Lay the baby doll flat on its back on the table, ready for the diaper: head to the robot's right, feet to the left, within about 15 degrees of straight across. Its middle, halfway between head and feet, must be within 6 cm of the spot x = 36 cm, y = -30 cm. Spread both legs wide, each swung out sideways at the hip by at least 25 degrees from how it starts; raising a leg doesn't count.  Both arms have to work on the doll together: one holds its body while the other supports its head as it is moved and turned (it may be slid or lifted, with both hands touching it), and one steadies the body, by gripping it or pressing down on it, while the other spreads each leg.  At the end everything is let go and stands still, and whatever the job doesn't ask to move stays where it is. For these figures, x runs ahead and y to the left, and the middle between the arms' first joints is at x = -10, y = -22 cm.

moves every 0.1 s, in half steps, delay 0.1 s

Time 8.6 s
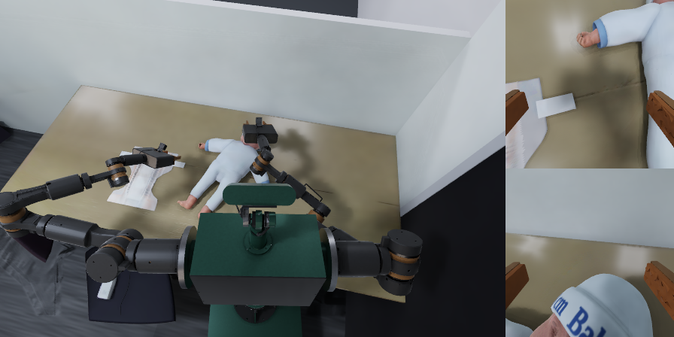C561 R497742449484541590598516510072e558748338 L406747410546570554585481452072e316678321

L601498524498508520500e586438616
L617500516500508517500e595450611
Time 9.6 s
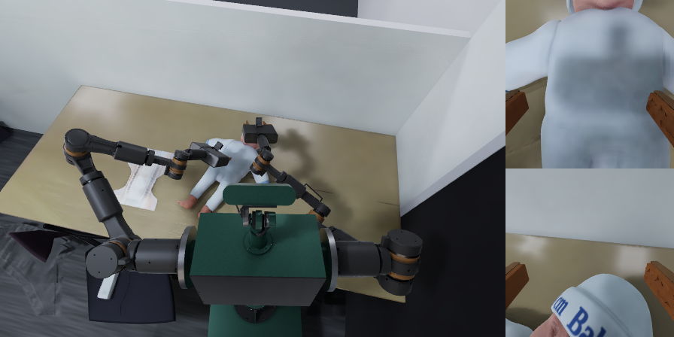C561 R497742449484541590598516510072e558748338 L462748408540577550581495441072e361662364

L519502491e513502507
L505500496
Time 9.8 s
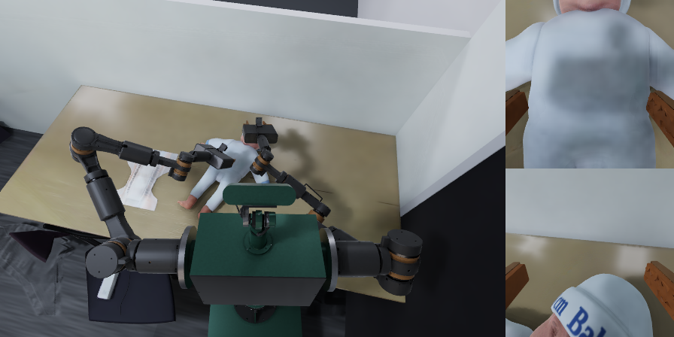C561 R497742449484541590598516510072e558748338 L465748407541577549580496440072e365662365

hold
hold
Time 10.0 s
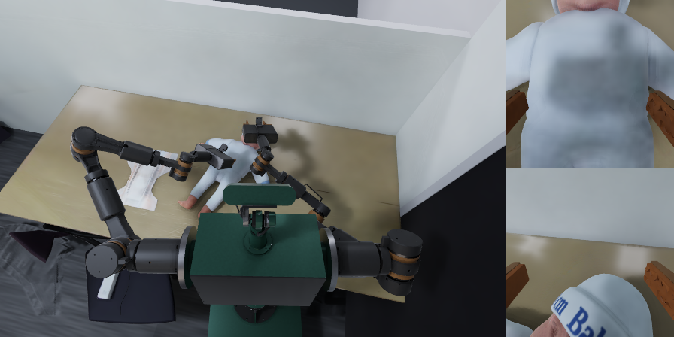C561 R497742449484541590598516510072e559748338 L465748407541577549580496440072e365662366

hold
R503512500 L504512501
R506522499 L505524504
R506522499 L505524504
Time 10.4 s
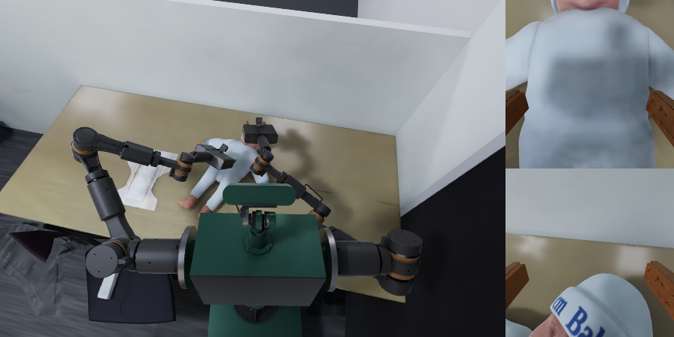C561 R497743449484541590598516510072e559749338 L466749407541577549580496440072e365663366

R503522500 L503524502
R503526500 L502526501498502499500
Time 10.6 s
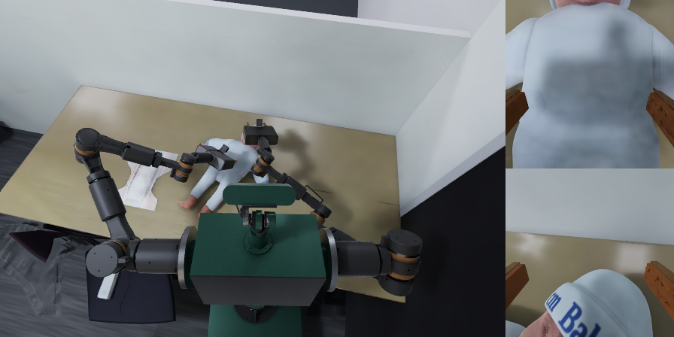C561 R497745449484541590598516510072e560750337 L466751408541577549580495440072e365666367

R503522500 L500522500
R500522500e491508486 L500524500
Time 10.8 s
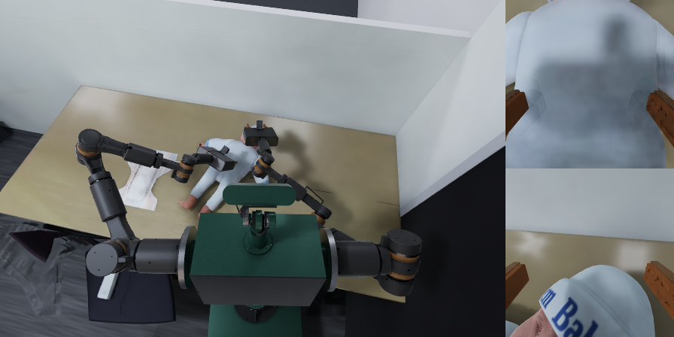C561 R498747449484541590598516510072e560751336 L467754408542577549580495440072e366668367

R500526500e492508484 L501528498
R500524497 L501524498
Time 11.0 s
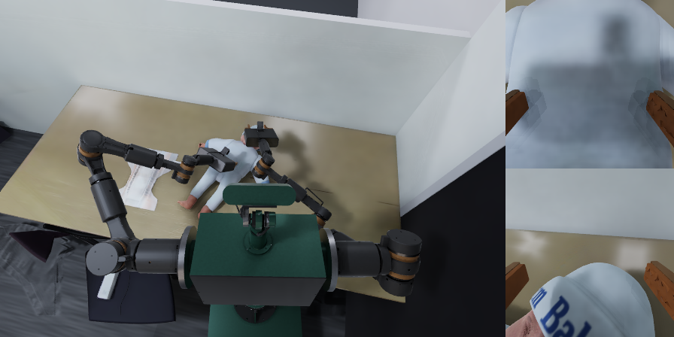C561 R498750450484540590598516510072e560752335 L467756408542577549579495439072e366670368

R501518498 L500520500
R500518500 L500518500
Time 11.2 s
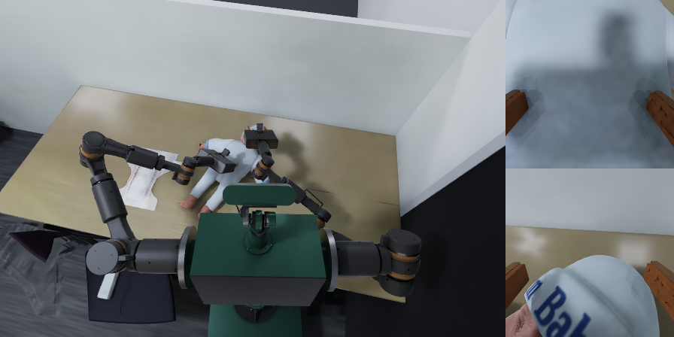C561 R498752449484541590598516510072e560752334 L467759408542577548579495439072e366672368

R500518500 L501518498
R500518500 L498520499
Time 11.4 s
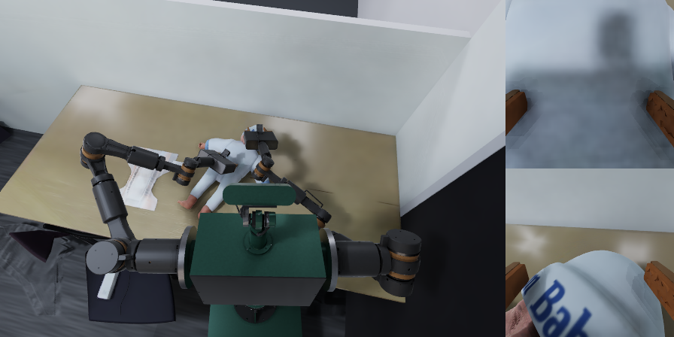C561 R498754449484541590598516510072e560753333 L467760408543576549579495439072e365674369

R508510496497502500500 L502514497499502502500
R516504492496504499500 L508506496499506502500
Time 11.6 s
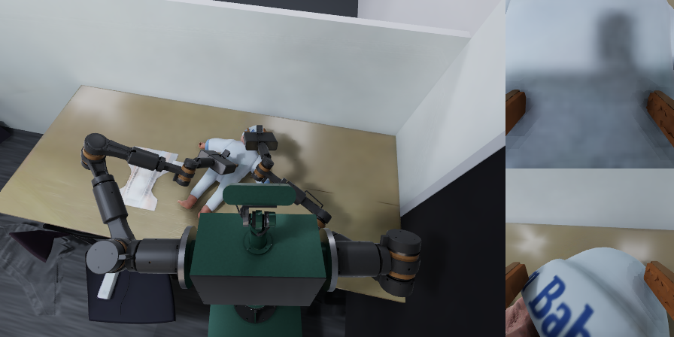C561 R498755449484541590598517510072e560753333 L467761408543576549579495439072e365675369

R521502491494506498500 L511502495500506500500
R525500489493508500500 L511504495500506500500
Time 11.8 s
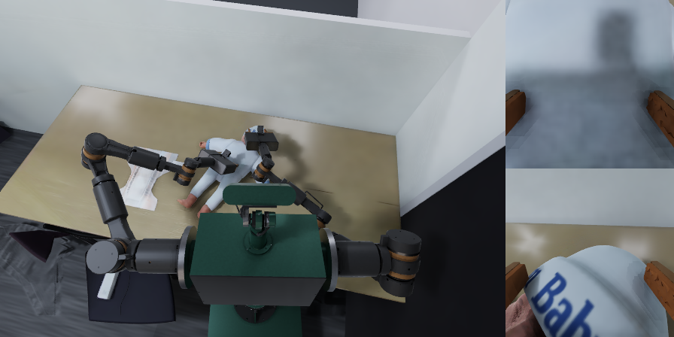C561 R499755448485542590598517508072e560754332 L468761408543576549578496437072e366675369

R525500486494508501500 L512504494497508500500
R516502492 L509504494
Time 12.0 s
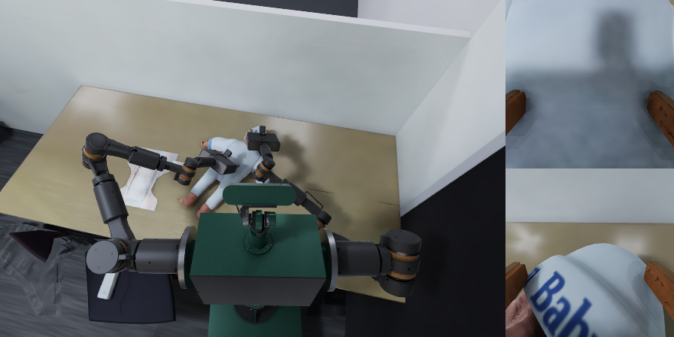C561 R502755447488544589598518505072e560754332 L469761408545576548576496435072e366674369

R516502492496504499500 L508504496500504500500
R524500488494506498500 L512504494500508500500
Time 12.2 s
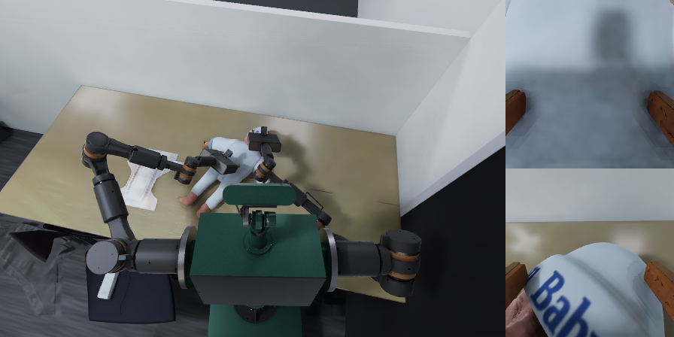C561 R504755446489545589598518503072e560754331 L470761408545576547575496434072e367674369

R525500486493508500500 L515504493497508500500
R525502486493508500500 L515504493497508500500
